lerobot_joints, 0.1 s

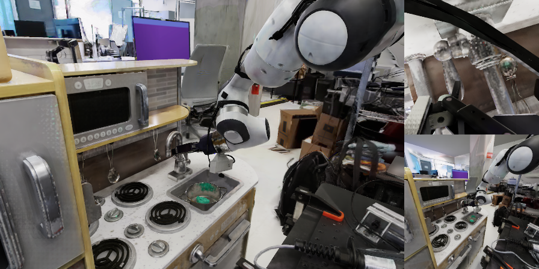R joints -8 77 -13 -66 131 140 -119, 823 -179 100, 86 24 -45, -11 95 29, 88. Camera 231 396 492, 60 -71 -36, -75 -66 4
{"j1.pos": -8.3, "j2.pos": 76.8, "j3.pos": -13.3, "j4.pos": -65.9, "j5.pos": 130.9, "j6.pos": 139.7, "j7.pos": -119.0, "grip.pos": 100}

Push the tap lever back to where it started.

{"j1.pos": -8.1, "j2.pos": 82.3, "j3.pos": -14.1, "j4.pos": -56.8, "j5.pos": 129.6, "j6.pos": 143.4, "j7.pos": -114.4, "grip.pos": 99}
